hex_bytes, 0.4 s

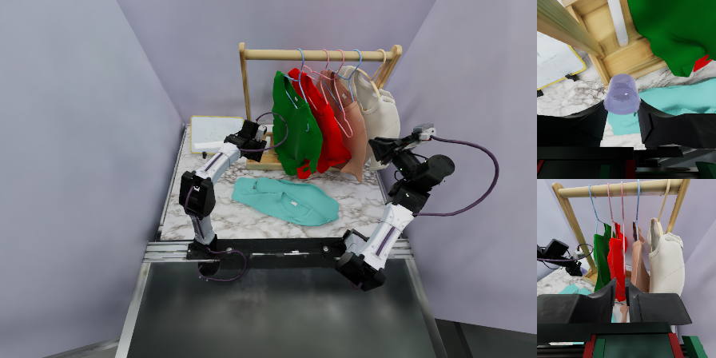R 358 517 440, -41 -10 91, 91 2 42, 20. L -67 798 579, 24 81 54, 92 -1 -40, 54. Camera 952, 0 87 49, 100 0 0

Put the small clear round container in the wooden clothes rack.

800800800800800800C5DA64807A967F4818810937
